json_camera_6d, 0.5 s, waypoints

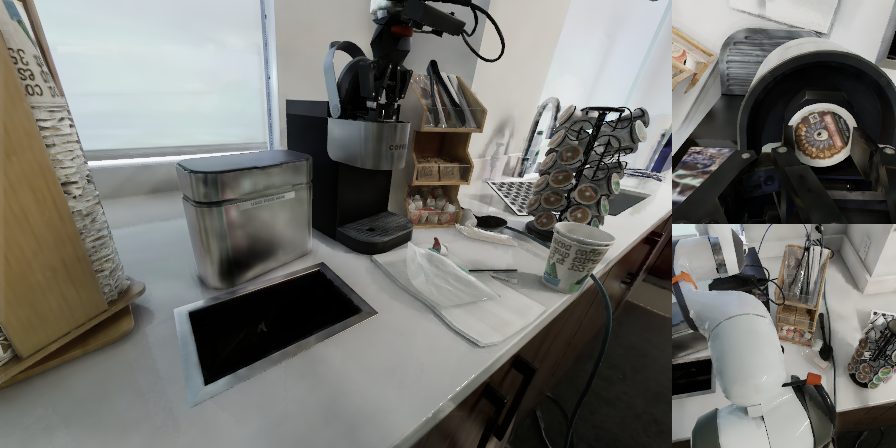R 93 -223 561, -7 89 46, -75 26 -61, 44. Camera 329, 4 -91 -42
{"arm": {"position": [0.093, -0.223, 0.561], "rotation": [0.660, 0.385, -0.645, -0.748, 0.257, -0.612], "gripper": 0.044}}

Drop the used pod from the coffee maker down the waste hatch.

{"arm": {"position": [0.097, -0.216, 0.561], "rotation": [0.660, 0.375, -0.651, -0.748, 0.249, -0.615], "gripper": 0.004}}
